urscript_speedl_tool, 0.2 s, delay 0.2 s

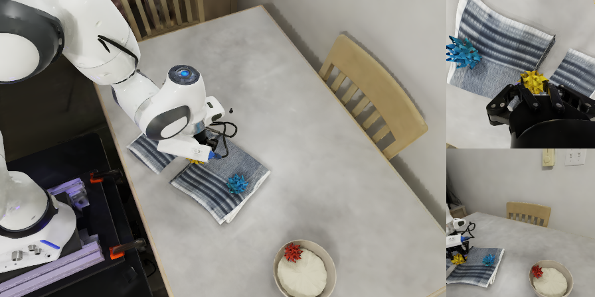R -83 898 529, 1 100 -1, -96 1 28, 48. Camera 931, 0 85 52, 100 0 0

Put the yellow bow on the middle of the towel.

speedl(in_tool([-0.001, -0.002, 0.003, 0.00, 0.00, 0.00]), a=5)
rq_move(54)
